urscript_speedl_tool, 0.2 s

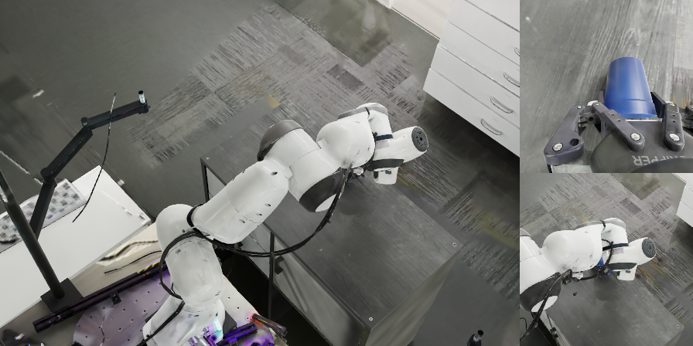R 269 1632 1164, -46 83 32, 61 2 79, 71. Camera 2017, 0 82 57, 100 0 0

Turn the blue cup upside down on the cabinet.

speedl(in_tool([0.005, 0.005, 0.003, 0.00, 0.01, -0.01]), a=5)
rq_move(148)
